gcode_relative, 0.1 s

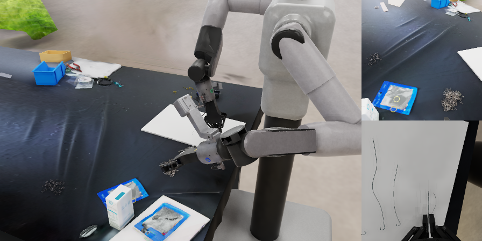R 212 53 38, -34 2 -94, -94 -1 34, 2. L 251 426 159, 74 -32 -59, -37 -93 3, 70. Camera -46 1151 758, 30 -80 -51, -94 -35 -1

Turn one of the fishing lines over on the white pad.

T1 G91 G1 X0.8 Y0.5 Z-1.3 A-0.2 B3.9 C0.3 S0.5
